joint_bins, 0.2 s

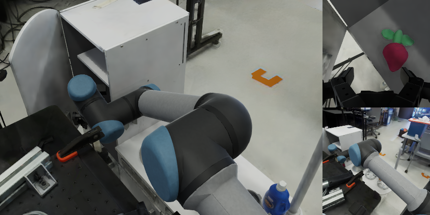R joints -179 -13 44 -139 -103 33, 914 102 19, 30 -21 -93, -56 -83 1, 77. Camera 118 403 914, 58 -41 -70, -58 -81 0

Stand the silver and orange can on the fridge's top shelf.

129 126 130 129 132 120 230
